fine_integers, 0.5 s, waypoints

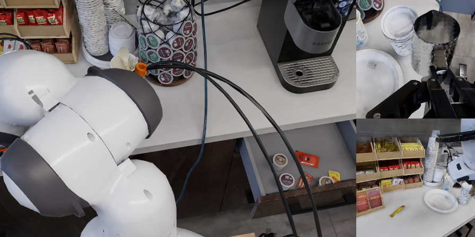R 419 154 222, 16 -65 -74, -97 -23 0, 15. Camera -212 -27 1107, 55 -8 -83, -14 -99 0
41872,15420,22199,20244,-16009,7816,1506

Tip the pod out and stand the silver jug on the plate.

46580,19927,17487,21080,-14248,9222,0
